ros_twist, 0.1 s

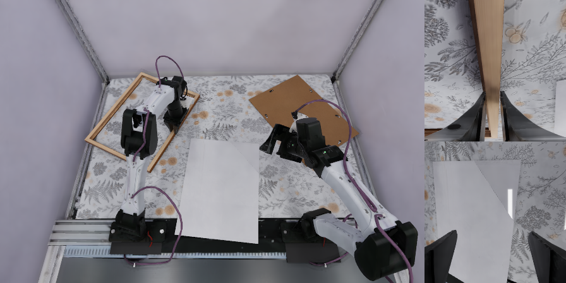R 256 -179 159, 60 37 -71, -2 -88 -48, 87. L 426 206 21, 1 0 -100, -43 -90 0, 15. Camera -158 19 959, 49 2 -87, 1 -100 -2

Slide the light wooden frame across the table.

right_twist: {linear: {x: 0.000, y: 0.000, z: 0.000}, angular: {x: 0.00, y: 0.00, z: 0.00}}
right_gripper: {position: 0.087}
left_twist: {linear: {x: -0.006, y: 0.004, z: -0.001}, angular: {x: 0.04, y: 0.01, z: 0.73}}
left_gripper: {position: 0.000}
